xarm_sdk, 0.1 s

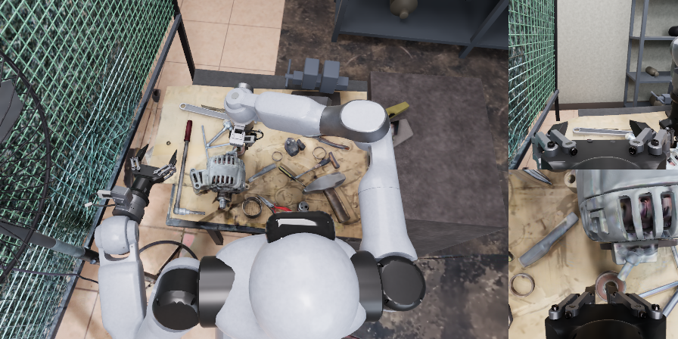R 502 93 35, 0 4 -100, 17 98 4, 16. L 420 328 237, 93 -26 -26, -26 -97 3, 90. Camera -37 57 1161, 38 0 -93, -4 -100 -1
right.set_servo_cartesian([501.5, 93.2, 34.6, 177.5, -0.1, 170.1])
right.set_gripper_position(152)
left.set_servo_cartesian([419.5, 327.8, 237.4, 173.6, -74.6, -8.9])
left.set_gripper_position(850)

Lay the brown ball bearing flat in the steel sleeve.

right.set_servo_cartesian([502.7, 94.1, 56.5, 177.3, -0.1, 170.0])
right.set_gripper_position(0)
